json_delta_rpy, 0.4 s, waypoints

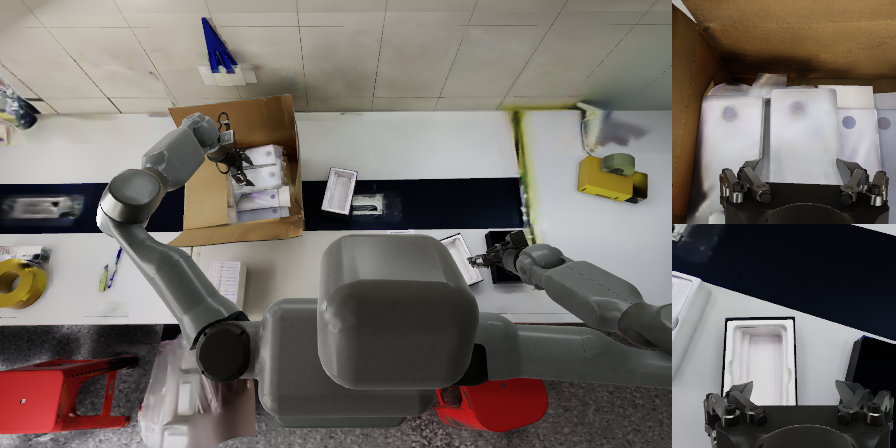R 291 -445 121, 32 11 -94, 34 -94 0, 88. L 574 300 130, 5 -34 -94, -99 -13 0, 80. Camera -14 20 1291, 33 0 -94, -1 -100 0

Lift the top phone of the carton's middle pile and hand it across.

{"right": {"position": {"x": 0.0, "y": -0.1, "z": 0.0}, "rotation": {"roll": 0.1, "pitch": 0.0, "yaw": 0.0}, "grip": 1.00}, "left": {"position": {"x": -3.0, "y": -4.2, "z": -18.5}, "rotation": {"roll": -0.1, "pitch": 0.2, "yaw": -0.1}, "grip": 0.88}}
